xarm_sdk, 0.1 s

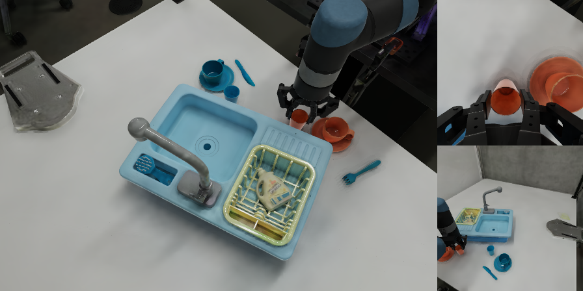R 395 35 59, 0 0 -100, -50 87 0, 38. Camera 795 203 685, -29 -34 -89, -74 67 -2
arm.set_servo_cartesian([394.8, 34.8, 58.6, 179.9, 0.2, -150.0])
arm.set_gripper_position(378)

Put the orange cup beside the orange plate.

arm.set_servo_cartesian([394.8, 34.6, 58.5, 179.9, 0.1, -150.0])
arm.set_gripper_position(78)
